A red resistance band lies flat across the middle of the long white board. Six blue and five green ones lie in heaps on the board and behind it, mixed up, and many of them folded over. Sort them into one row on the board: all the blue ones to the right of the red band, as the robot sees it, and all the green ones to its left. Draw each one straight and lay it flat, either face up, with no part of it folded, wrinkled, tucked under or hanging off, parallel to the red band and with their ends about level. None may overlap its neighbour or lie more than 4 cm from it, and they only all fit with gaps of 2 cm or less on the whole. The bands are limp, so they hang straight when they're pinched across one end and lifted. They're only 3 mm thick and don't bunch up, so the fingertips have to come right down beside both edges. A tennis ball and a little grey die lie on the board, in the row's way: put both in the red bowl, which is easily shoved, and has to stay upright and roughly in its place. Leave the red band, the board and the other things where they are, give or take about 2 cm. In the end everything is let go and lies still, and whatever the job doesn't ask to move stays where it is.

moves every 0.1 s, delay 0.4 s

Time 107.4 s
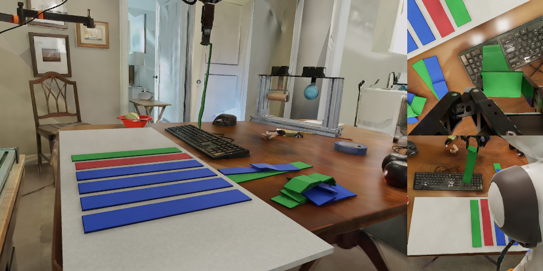C513 R498480468497600499487500599049e405397396

R479533489500491497490
R472528482500495498490
R465523476499497499490
R457517471499498500490
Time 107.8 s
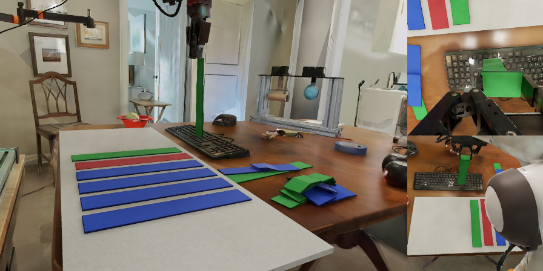C513 R491491473497600498458500591049e404397396

R451513469499499501490
R446512467498501502490
R443513466498501503490
R443518466497502504490
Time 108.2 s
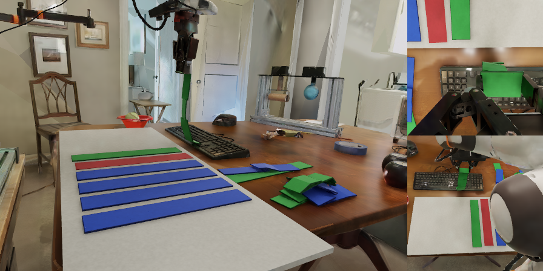C513 R481502468495600496452501588049e401395393

R443522466496502505490
R445529468496502505490
R447534470496502505490
R450539473497503504490
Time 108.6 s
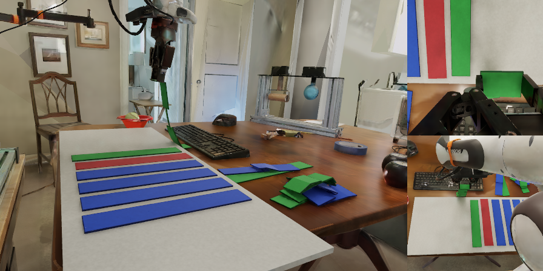C513 R462509458488599493450500587049e395392384

R452542476498504504490
R456543480499504503490
R460544483500504503490
R466542487500503501490
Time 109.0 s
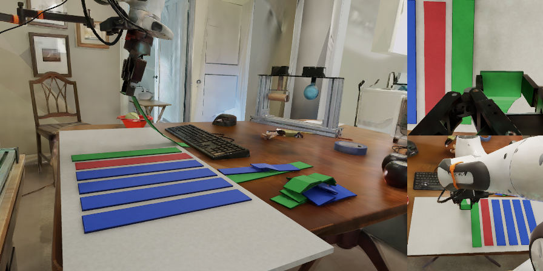C513 R443520447479597486449501586049e391391378

R472541489
R479538493500502500490
R484536497
R491531501
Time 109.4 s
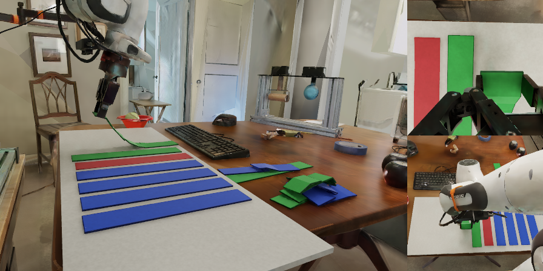C513 R426535438474595484450501586049e390391378

R496527503
R500522505
R503517507
R506512509
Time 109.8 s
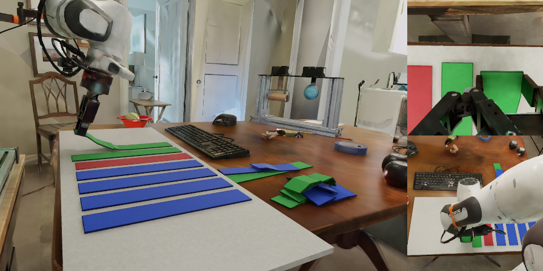C513 R416546432472595483451501587049e391391382

R507509510
R508506511
R509504512
R509503512
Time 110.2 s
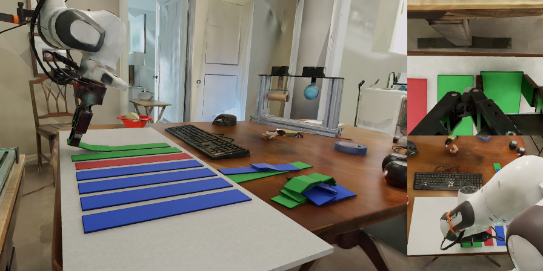C513 R413552430472594483451501587049e393392387

R509502512
R509502511
R508502509
R506501506
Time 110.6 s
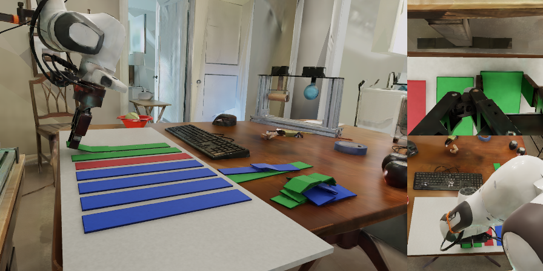C513 R413553430472594483451501587049e393392389

R504501503
hold
hold
hold
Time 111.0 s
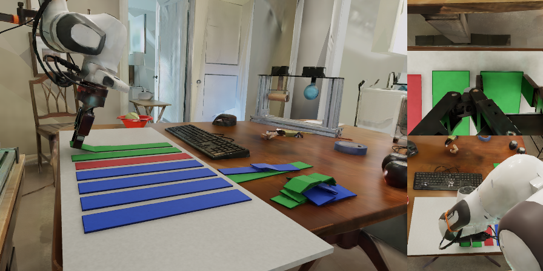C513 R415553432473595484451501587049e394393390

R500499499
R500499499
R500499499
hold
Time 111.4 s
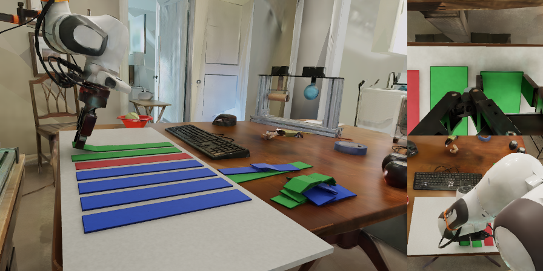C513 R415554433473595484451501587049e394393392

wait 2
R499499499
R499499499
R499499499
R499499499
R499499499
R499499499
R499499499
R499499499
R499498499500500500514
R499498499500500500509
R499498499500500500509
R499498499
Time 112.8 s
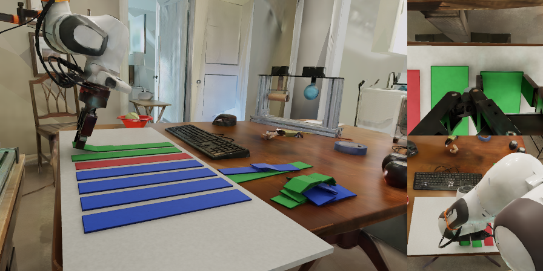C513 R416554433473595484451501587049e394393392

R499494499
R499490499500501499500
R504480498
R509472497498501497500
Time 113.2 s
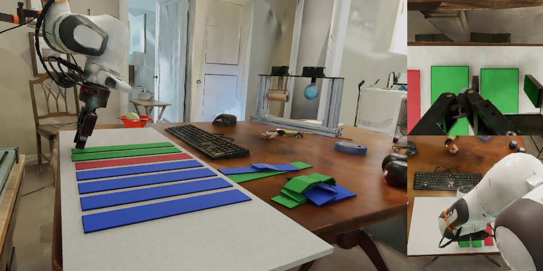C513 R416554433473595484451501587058e394393391

R525466494496502495510
R540464492495503493510
R561471490493503490508
R577479488491504488500
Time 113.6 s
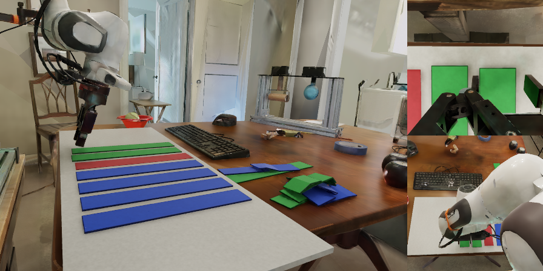C513 R416551433473595485451500587058e393392388

R589487486489504487500
R595494486488504487500
R599500486489504488500
R600505487490505488500
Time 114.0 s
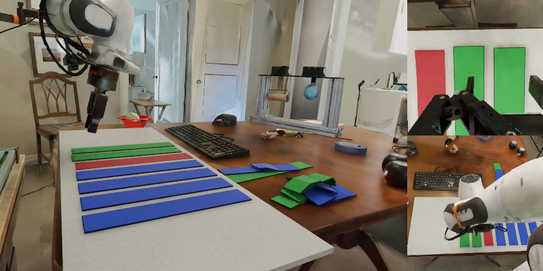C513 R427542431481597483453506588068e391391380

R602509487494505491500
R603512488498505492500
R605514489503504494500
R606516489506503495500
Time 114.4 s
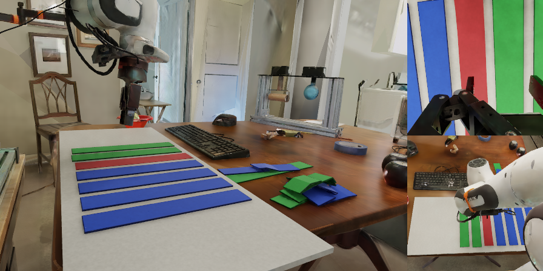C513 R453537427493597478458517589068e395392381

R602519491508503497500
R599522492509503497500
R585530495507502498500
R573538499506501498500
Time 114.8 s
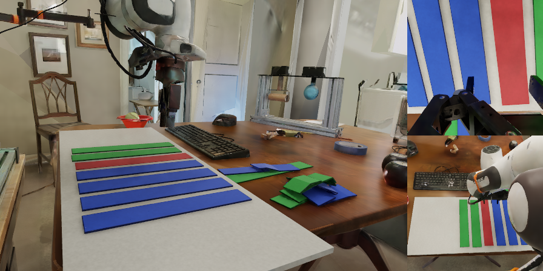C513 R481536423499598481466518592068e405395388

R552549504503499499500
R536556507
R522558508
R515556508
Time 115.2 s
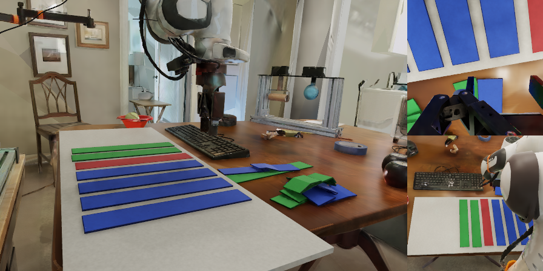C513 R507539418501600492472508596068e417401393

R511547507
R510538506
R510527505
R509520505
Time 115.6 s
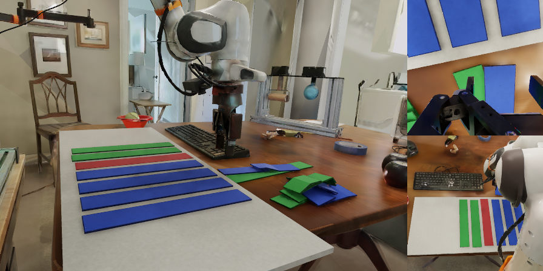C513 R515550418501600494472506596068e427409398

R508515504
R507513504
R507513504
R507513504
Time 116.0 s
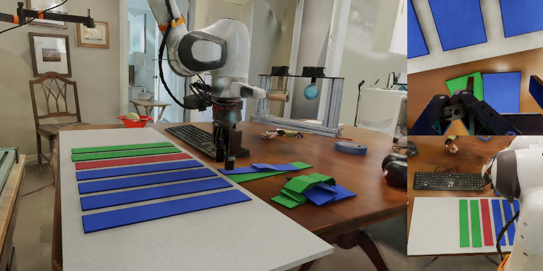C513 R516559419501600494472506596068e432414401

R506513504
R505512503
R504509502
R503505501
hold
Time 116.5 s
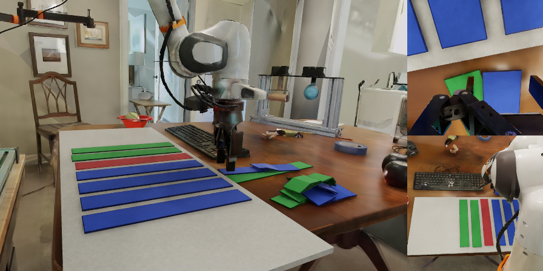C513 R517560419501600494472506596068e432415401

R500498500
R499498500
R498498499
R498498499
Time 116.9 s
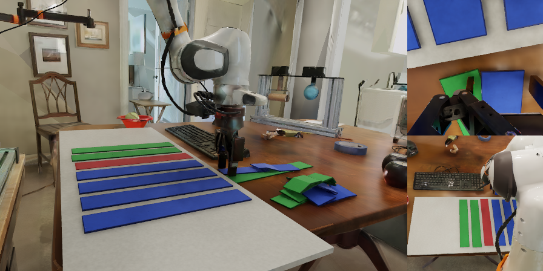C513 R518563420501600493471507595068e434417402

R498498499
R498498499
R498498499
R498498499
R498498499
R498498499
R498498499
R498499499
R498499499
R498499499
R498499499
R498498499
R499498500
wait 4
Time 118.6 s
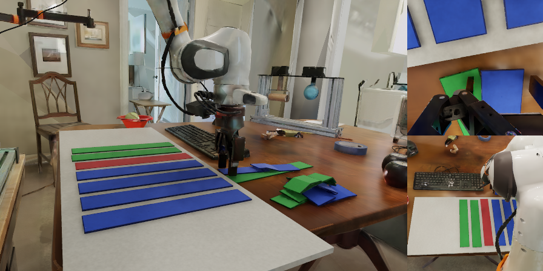C513 R518562420502600494471507595068e434417402

hold
R500501500500500500468
R500501500500500500468
R500500500500500500471
R500498500501500500480
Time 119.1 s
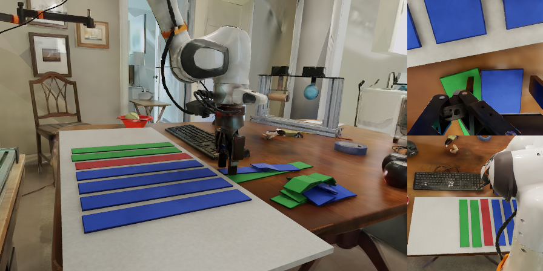C513 R518562420502600494471506595068e434417402

R500499499500500500487
R500499499500500500487
R500499499500500500487
hold
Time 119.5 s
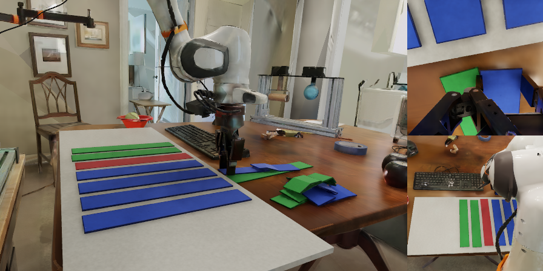C513 R518562420502600494471506595049e434417402

R500496500
R500493500
R502484500
R504476501
R507462502501500501490
R510452503
R514439505
R518430506
